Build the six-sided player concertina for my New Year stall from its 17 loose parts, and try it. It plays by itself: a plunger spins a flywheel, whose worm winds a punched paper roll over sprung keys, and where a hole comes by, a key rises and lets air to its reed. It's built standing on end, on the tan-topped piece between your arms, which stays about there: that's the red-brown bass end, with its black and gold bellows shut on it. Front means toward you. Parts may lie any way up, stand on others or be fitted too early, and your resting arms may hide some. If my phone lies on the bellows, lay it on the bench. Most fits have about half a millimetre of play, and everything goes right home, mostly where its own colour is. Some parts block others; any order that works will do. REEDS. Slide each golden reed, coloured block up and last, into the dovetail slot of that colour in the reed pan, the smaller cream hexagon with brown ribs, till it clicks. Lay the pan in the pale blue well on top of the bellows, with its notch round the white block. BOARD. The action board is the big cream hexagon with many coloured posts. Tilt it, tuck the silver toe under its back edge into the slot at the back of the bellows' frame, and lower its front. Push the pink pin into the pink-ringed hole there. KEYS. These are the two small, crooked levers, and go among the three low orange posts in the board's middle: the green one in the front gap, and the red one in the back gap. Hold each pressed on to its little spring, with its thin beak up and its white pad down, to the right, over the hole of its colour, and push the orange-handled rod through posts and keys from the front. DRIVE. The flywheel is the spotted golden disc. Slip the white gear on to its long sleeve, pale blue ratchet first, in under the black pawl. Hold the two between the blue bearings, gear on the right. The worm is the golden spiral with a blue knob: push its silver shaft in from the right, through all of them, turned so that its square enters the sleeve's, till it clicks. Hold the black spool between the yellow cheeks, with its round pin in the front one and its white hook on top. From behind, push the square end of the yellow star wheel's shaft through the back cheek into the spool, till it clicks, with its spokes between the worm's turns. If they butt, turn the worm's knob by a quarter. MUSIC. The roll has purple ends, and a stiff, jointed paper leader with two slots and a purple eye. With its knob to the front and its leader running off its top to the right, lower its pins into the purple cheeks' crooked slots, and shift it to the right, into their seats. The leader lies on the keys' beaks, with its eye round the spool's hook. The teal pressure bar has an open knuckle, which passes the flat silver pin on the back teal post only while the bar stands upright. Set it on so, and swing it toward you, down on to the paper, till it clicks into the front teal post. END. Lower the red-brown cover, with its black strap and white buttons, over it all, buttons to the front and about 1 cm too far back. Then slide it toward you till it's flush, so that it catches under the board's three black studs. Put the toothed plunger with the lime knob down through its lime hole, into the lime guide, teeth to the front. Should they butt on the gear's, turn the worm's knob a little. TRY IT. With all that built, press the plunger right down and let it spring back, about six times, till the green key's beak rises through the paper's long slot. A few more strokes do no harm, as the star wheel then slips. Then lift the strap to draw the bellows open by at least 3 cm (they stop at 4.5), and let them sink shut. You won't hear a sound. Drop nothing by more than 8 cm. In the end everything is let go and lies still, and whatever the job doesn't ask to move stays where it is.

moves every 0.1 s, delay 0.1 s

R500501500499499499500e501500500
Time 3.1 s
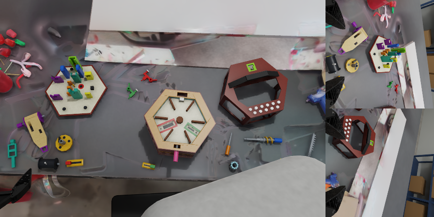C572 R623661315466559573591501542093e592654214 L400693278526559577594504465093e443641167

R499502502497498495500e505499499
R497504504495496490500e510497499
R494506505493493485500e514496497
R494509504491491481500e518494497
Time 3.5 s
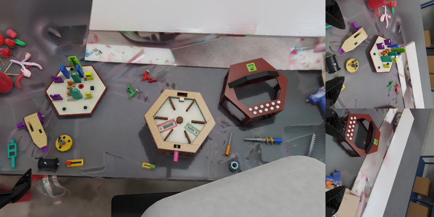C572 R623662316470566569589494545093e595653214 L400693278526559577594504465093e443641167

R492510504489489477500e522492497
R490510503488487474500e524490496
R488510501488485471500e526488496
R488510499488484469500e527487495
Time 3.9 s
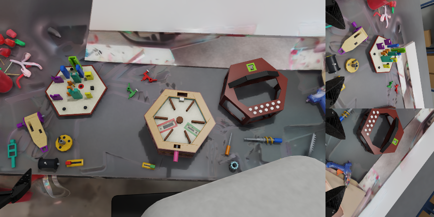C572 R622665317488582555575471559093e604649213 L400693278526559577594504465093e443641167

R485510496489483468500e527485495
R484509494489482467500e527483494
R482510490490480467500e527482495
R480509488491479469500e526481494
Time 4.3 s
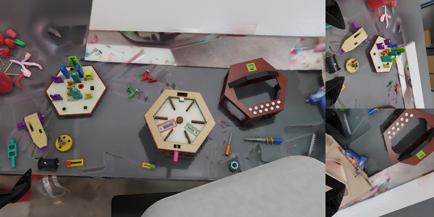C572 R618667316518587545540452578093e615643212 L400693278526559577594504465093e443641167

R479508484492480471500e525480495
R478507482493480473500e523480497
R478507480494480475500e521480497
R479507479494482478500e519481497
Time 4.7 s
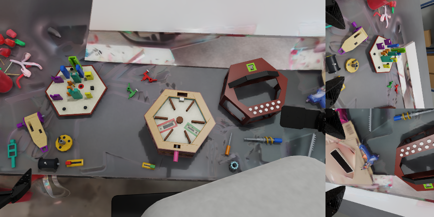C572 R611669310542578547496450586093e625635211 L400693278526559577594504465093e443641167

R481507478495484481500e516482498
R483505480496485485500e514483498
R486505481496488489500e512485498
R490503486498491492500e508489499
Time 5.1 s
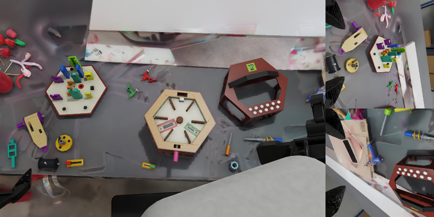C572 R605670302550568554466458584093e631629210 L400693278526559577594504465093e443641167

R494503491498494495500e505494499
R497502495499498498500e502498499
hold
hold
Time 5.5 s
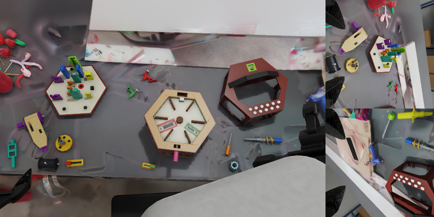C572 R603670299550566556458462582093e633626210 L400693278526559577594504465093e443641167

hold
hold
R499505500500498498500e500500499
R495517500500493492500e496504496
R485534496499485485500e492508492
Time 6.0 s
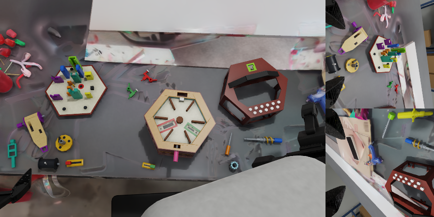C572 R603671300551563558455462581093e632627209 L400693278526559577594504465093e443641167

R469551488497477480500e488511488
R450563476496468478500e486512485
R432568462495461479500e485512484
R420569445493459482500e485510483
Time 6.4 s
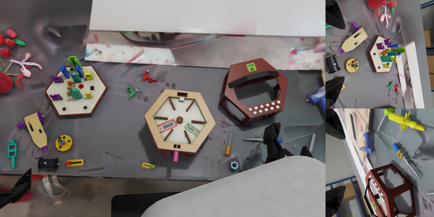C572 R587690295541549577419480556093e628631205 L400693278526559577594504465093e443641167

R419562436493460486500e486509485
R431548438494466490500e489506488
R456530455495479494500e493504493
R482513479497492498500e497502497
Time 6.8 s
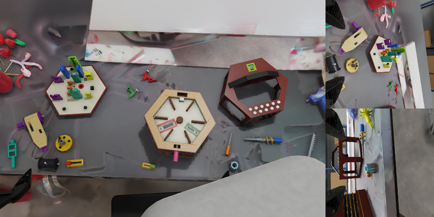C572 R560711272508550586400500509093e624634200 L400693278526559577594504465093e443641167

R495503496
hold
hold
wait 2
R500499502496500501477
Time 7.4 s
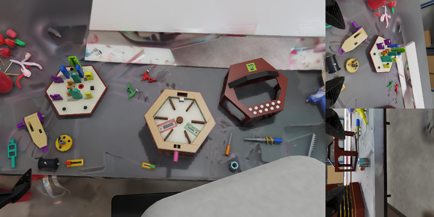C572 R557713269505551586400501505093e623634199 L400693278526559577594504465093e443641167

R501498504491500501477
R502494507489500502460
R501493508489500502464
R501494506494500501475
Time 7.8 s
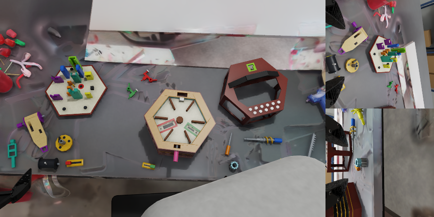C572 R557713269504563578400501505060e627631202 L400693278526559577594504465093e443641167

R501495505499501501488
hold
hold
hold
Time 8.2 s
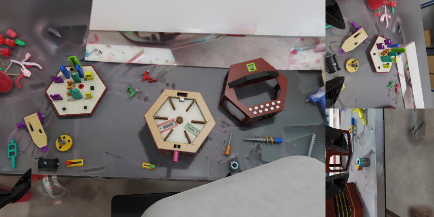C572 R557712271504565576400500505042e628630204 L400693278526559577594504465093e443641167

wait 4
R500504503
R500509505
R500510507
R500509506
R500508506
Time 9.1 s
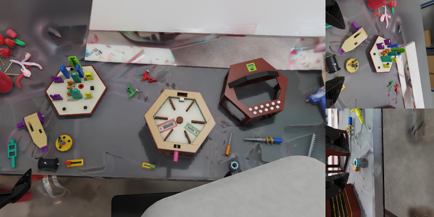C572 R558715272504565576400500506042e627631204 L400693278526559577594504465093e443641167

R500508505
R500507505
R499506504
R499505504500499500500
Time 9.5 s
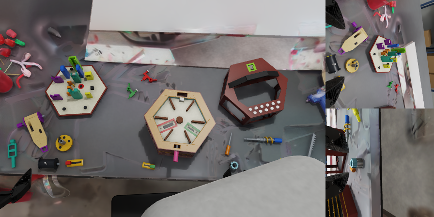C572 R558718274504565576400500506042e626633205 L400693278526559577594504465093e443641167

R499505504
R500505504
R500504503
R499503503
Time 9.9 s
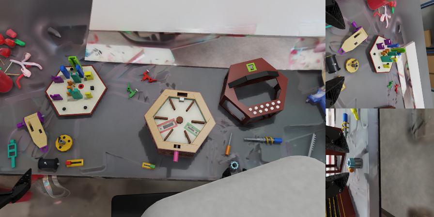C572 R558720275504565576400500505042e626633205 L400693278526559577594504465093e443641167

R499503504
R499503504
R499504504
R499504504
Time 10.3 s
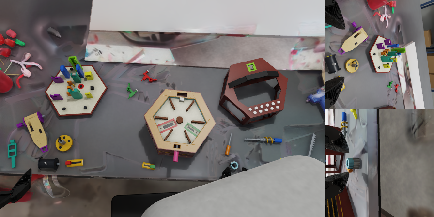C572 R558721276504565576400500505042e625634206 L400693278526559577594504465093e443641167

R499503505
R500503505
R499503504
R499503503
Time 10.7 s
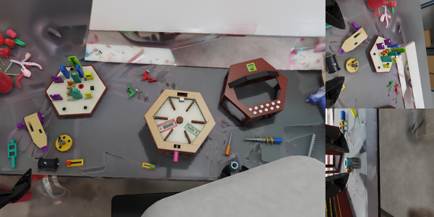C572 R558722277504565576400500505042e625634206 L400693278526559577594504465093e443641167

R499502502500500500460
R499501501500500500460
R499500501500500500468
R499500501500500500477
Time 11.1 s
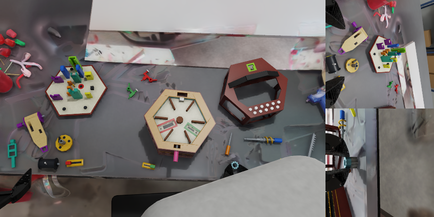C572 R558723278504565576400500505023e624635206 L400693278526559577594504465093e443641167

R499501501500500500477
R499500500500500500477
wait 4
R499495500499500501490
R498489500498501502490
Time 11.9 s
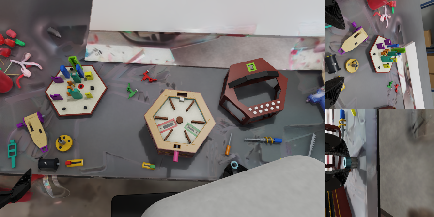C572 R558723278504566575400500505023e624635206 L400693278526559577594504465093e443641167

R498484501498501502490
R498485501499501502490
R493492501494504507490
R488498500489506512490
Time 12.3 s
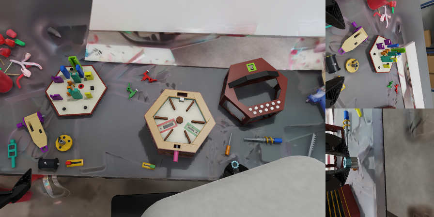C572 R557718277503569572400497507023e627633207 L400693278526559577594504465093e443641167

R486496504488506513490
R487497504488507513490
R486496504488507513490
R486497503488507513490
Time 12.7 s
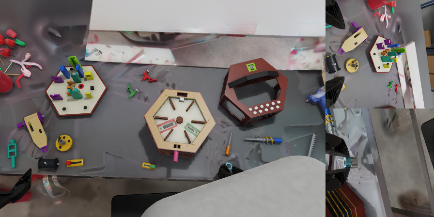C572 R551719276496582557403482519023e628632210 L400693278526559577594504465093e443641167

R486497504488507513490
R486497504488507513490
R487497505489507513490
R487497505488507513490
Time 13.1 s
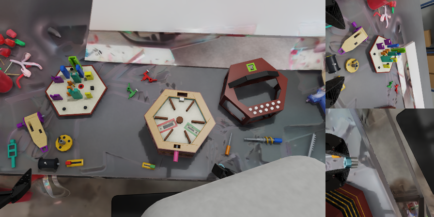C572 R545719275485590540411470534023e628632213 L400693278526559577594504465093e443641167

R488498504488507513490
R488498505489507513490
R489499503488507512490
R489499504487507512490
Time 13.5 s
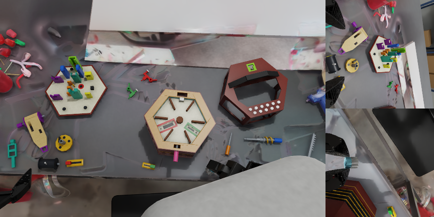C572 R539718275471593524421463549023e628632216 L400693278526559577594504465093e443641167

R487498505488507513490
R488499505488507513490
R488499504488507512490
R489499505489507511490
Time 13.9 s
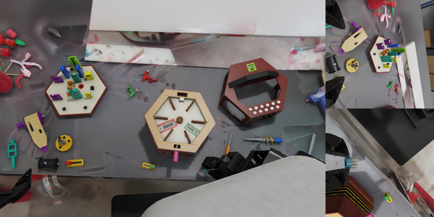C572 R533718274456590508433461563023e627633219 L400693278526559577594504465093e443641167

R493500504493505507490
R494501504493505507490
R491499502492505509490
R493500504492505508490
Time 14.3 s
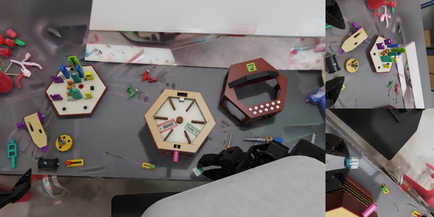C572 R529718274446584500442463573023e625635220 L400693278526559577594504465093e443641167

R493500503493504507490
R493500503493504507490
R494500502494504506490
R495501503494504505490
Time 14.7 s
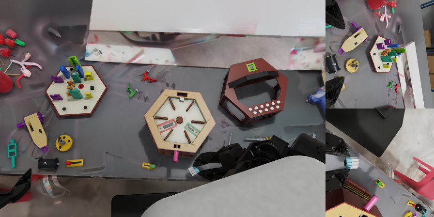C572 R526717274438578494450466580023e623637221 L400693278526559577594504465093e443641167

R496500502496503503490
R499502503
R500504501500501501490
R500505501
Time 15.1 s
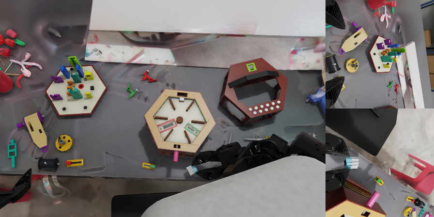C572 R525718275435575492454468583023e622638222 L400693278526559577594504465093e443641167

R500505500499501501490
R498505500
R498505500
R498505500499500501490
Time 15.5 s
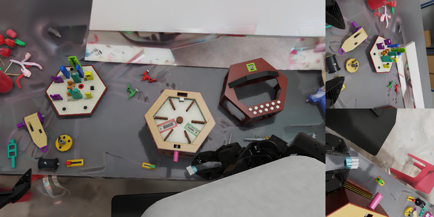C572 R525720275434574492455468583023e621638222 L400693278526559577594504465093e443641167

R499505500
R500505501
R499504501499501501490
R499504501
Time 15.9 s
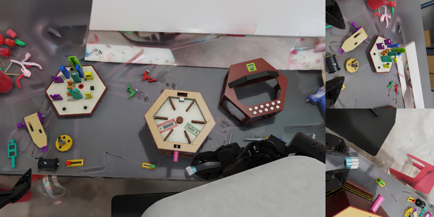C572 R525722275433574491455469584023e620639222 L400693278526559577594504465093e443641167

R499503500
hold
hold
hold
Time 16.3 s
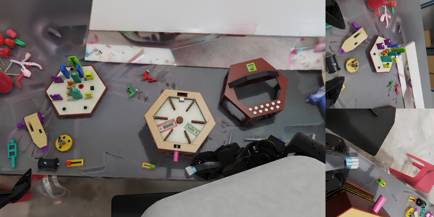C572 R524722275433573491455469584023e620640222 L400693278526559577594504465093e443641167

R499502500
R499504500
R500504500
R500504501
R500505501499500501490
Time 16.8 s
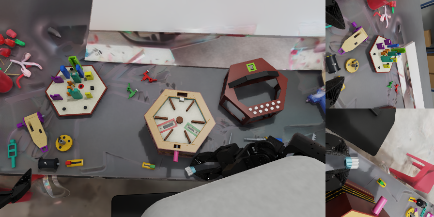C572 R524724275433573491456469584023e619640223 L400693278526559577594504465093e443641167

R500504500
R501502501
R500500500
hold
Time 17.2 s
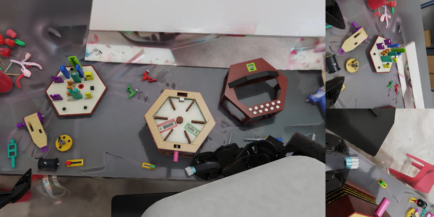C572 R524725275432573491456470584023e619640223 L400693278526559577594504465093e443641167

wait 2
R499500500500500500514
R499500500500500500513
R500500500500500500511
R500500500500500500505
hold
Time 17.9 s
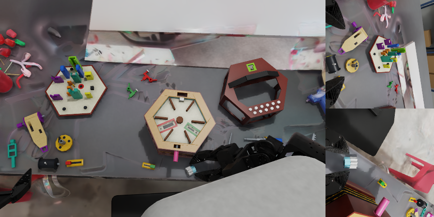C572 R524725275432573491456469584034e619640223 L400693278526559577594504465093e443641167

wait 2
R504496501
R509492501
R512489501
R512489501
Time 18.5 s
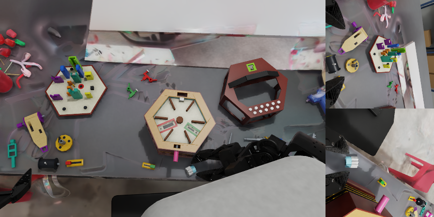C572 R526723275432572491456469584035e620639223 L400693278526559577594504465093e443641167

R511489501
R511490501
R507495501
R503499500
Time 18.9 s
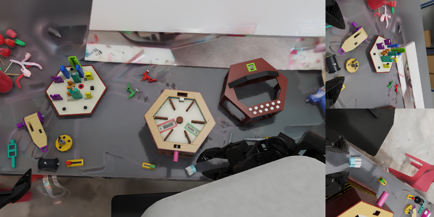C572 R529719276432572491456469584035e624636222 L400693278526559577594504465093e443641167

hold
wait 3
R504497502499500499500e502498502
R513490508497499499500e506494510
R523479517494498499500e511488519
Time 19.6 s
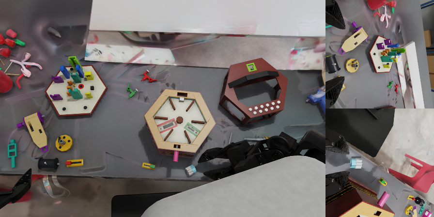C572 R531718275432573489455471585035e625635223 L400693278526559577594504465093e443641167

R534468526492497499500e514482527
R539457531492497500500e516477530
R541449533493497500500e517473528
R540444531494497500500e516471525
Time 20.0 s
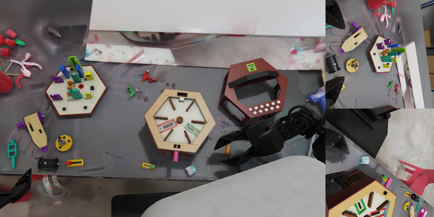C572 R544703284433571477452482586035e630628232 L400693278526559577594504465093e443641167

R535444527495497501500e514473521
R528453521497498502500e510478515
R517470513e506486508
R508489506e503494503
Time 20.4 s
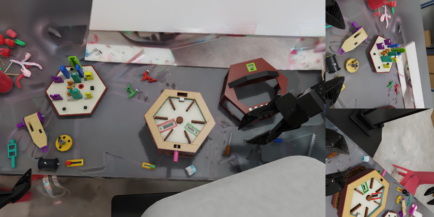C572 R556683293433567469449487585035e634619240 L400693278526559577594504465093e443641167

R502498502
hold
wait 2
R496502503499500501500e496504505
R483508512497500502500e486513516
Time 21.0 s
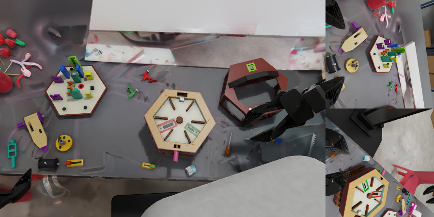C572 R557681295433567469449487585035e634618242 L400693278526559577594504465093e443641167

R465513523494500504500e471522532
R448516531493498504500e458524547
R438514534493495502500e448517557
R435509532495492499500e442507560
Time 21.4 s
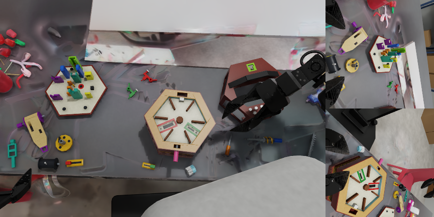C572 R541687303431562462448493585035e622625254 L400693278526559577594504465093e443641167

R441503529497491495500e443496555
R455500523499492494500e452490544
R473498516500495495500e468490527
R490500507500498497500e486495511
